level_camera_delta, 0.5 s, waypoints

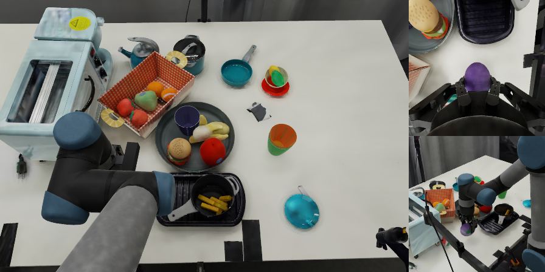R -231 734 240, 0 100 -1, -8 -1 -100, 55. Camera 811, 0 89 46, 100 0 0

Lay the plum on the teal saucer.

R645424481501500500460
